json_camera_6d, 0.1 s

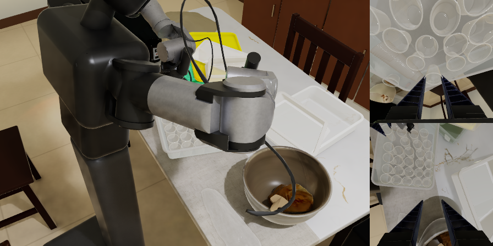R 168 9 1154, -2 34 94, 94 -31 14, 49. L -83 -65 1383, -16 67 72, -24 68 -69, 41. Camera 978, -1 -72 -70
{"right": {"position": [0.168, 0.009, 1.154], "rotation": [-0.338, -0.886, 0.316, 0.941, -0.311, 0.136], "gripper": 0.049}, "left": {"position": [-0.083, -0.065, 1.383], "rotation": [0.957, 0.285, -0.048, -0.238, 0.682, -0.692], "gripper": 0.041}}

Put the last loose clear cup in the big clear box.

{"right": {"position": [0.169, 0.009, 1.154], "rotation": [-0.338, -0.886, 0.316, 0.941, -0.311, 0.136], "gripper": 0.048}, "left": {"position": [-0.083, -0.058, 1.390], "rotation": [0.957, 0.287, -0.050, -0.240, 0.680, -0.693], "gripper": 0.038}}
